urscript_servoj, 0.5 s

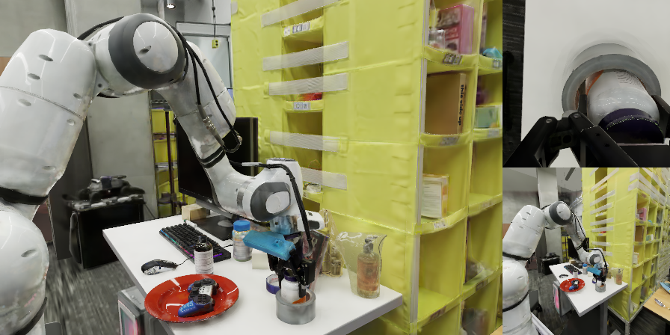R joints -12 26 -3 -122 5 152 -4, 575 -153 66, 7 -2 -100, 26 97 0, 62. Camera -164 -509 503, 84 53 -14, 53 -85 -4
servoj([-0.2096, 0.4561, -0.0444, -2.1224, 0.0819, 2.6554, -0.0620])
rq_move(73)

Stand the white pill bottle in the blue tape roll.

servoj([-0.2053, 0.3834, -0.0521, -2.1275, 0.0715, 2.5733, -0.0549])
rq_move(189)
